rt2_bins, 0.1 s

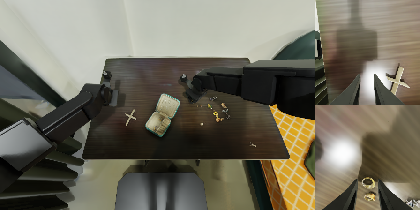R 604 -165 18, 0 1 -100, 64 -77 -1, 33. L 558 230 88, 37 -3 -93, -8 -100 0, 21. Base. Camera 221 24 637, 50 0 -87, 0 -100 0

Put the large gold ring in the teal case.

0 128 128 127 128 128 127 169 128 128 128 128 128 128 199 128 128 128
